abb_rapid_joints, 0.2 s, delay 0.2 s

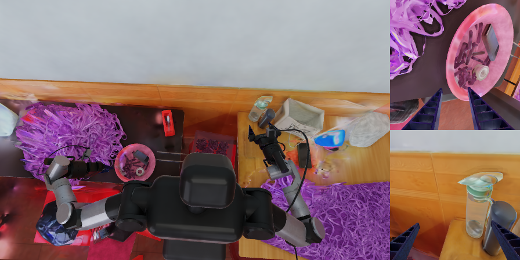R joints 17 -54 -1 -122 -37 14 -75, 432 -320 214, 92 25 -29, 26 -97 -2, 103. L joints 19 61 23 -67 103 88 113, 161 491 88, 22 -53 -82, 30 -76 57, 40. Camera -1 8 1333, 32 1 -95, 6 -100 1
T_ROB_R: MoveAbsJ [16.9,-54.4,-0.9,-121.9,-37.0,14.3,-75.4], vmax, fine, tool0;
T_ROB_R: g_MoveTo 103.4;
T_ROB_L: MoveAbsJ [19.4,60.7,23.1,-66.6,102.8,88.4,113.2], vmax, fine, tool0;
T_ROB_L: g_MoveTo 40.3;

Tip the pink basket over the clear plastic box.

T_ROB_L: MoveAbsJ [16.9,58.3,19.7,-66.3,100.7,85.7,113.2], vmax, fine, tool0;
T_ROB_L: g_MoveTo 40.1;
